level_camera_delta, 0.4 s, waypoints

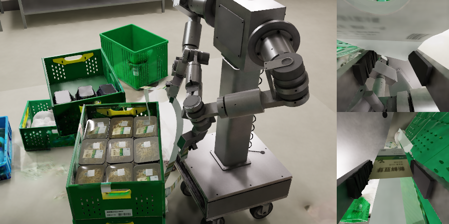R 98 1394 1651, -27 94 23, -77 -6 -64, 54. L 23 1052 1672, -19 95 25, 28 -19 94, 45. Camera 1905, 0 56 83, 100 0 0

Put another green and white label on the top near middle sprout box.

R500500500500500500494 L500504499500500500492
